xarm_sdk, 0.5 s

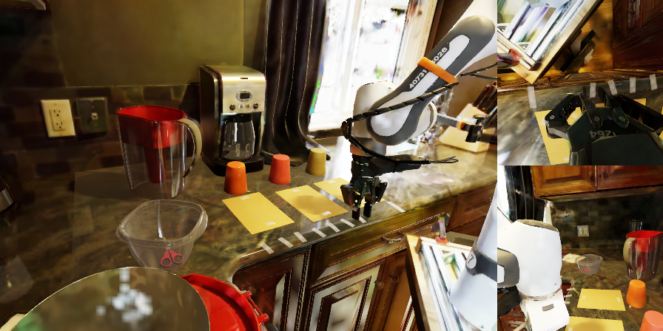R 258 -149 13, -9 10 -99, 75 66 0, 32. Camera 326 593 416, 31 -87 -37, -94 -35 4
arm.set_servo_cartesian([258.2, -149.1, 13.0, 179.9, -7.7, 131.4])
arm.set_gripper_position(317)

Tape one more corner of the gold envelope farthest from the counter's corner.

arm.set_servo_cartesian([258.1, -150.0, 28.0, 179.9, -7.6, 131.5])
arm.set_gripper_position(2)
